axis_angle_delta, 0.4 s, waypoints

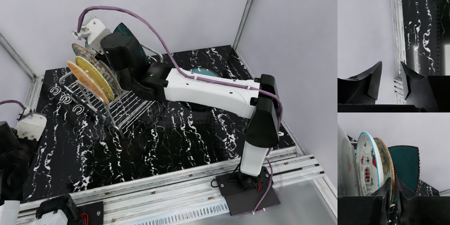R 384 59 355, 96 25 -9, 26 -84 48, 7. L 186 412 200, 72 43 -54, -7 -74 -67, 36. Camera -120 2 716, 56 -11 -82, -20 -98 0

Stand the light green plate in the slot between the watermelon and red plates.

right position: -0.2 -1.1 0.4; rotation: -0.57 0.27 -0.78 2.1; gripper: 1.8
left position: 0.0 0.0 0.0; rotation: -0.59 -0.02 -0.81 0.1; gripper: 3.6
